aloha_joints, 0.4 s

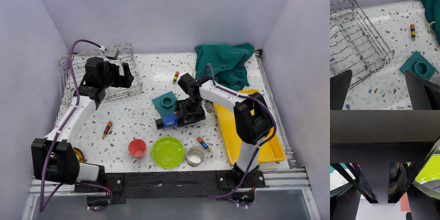R joints 33 107 78 -58 -9 108, 270 -52 72, -6 17 -98, -96 -27 1, 69. L joints -10 78 62 -9 11 -3, 408 196 231, 83 -34 -44, -31 -94 14, 86. Camera -178 23 961, 49 -1 -87, -3 -100 0
[-0.178, 1.364, 1.074, -0.164, 0.191, -0.058, 1.00, 0.574, 1.864, 1.360, -1.014, -0.163, 1.881, 0.80]

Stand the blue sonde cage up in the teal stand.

[-0.178, 1.364, 1.074, -0.164, 0.191, -0.058, 1.00, 0.576, 1.820, 1.385, -1.037, -0.193, 1.885, 0.32]
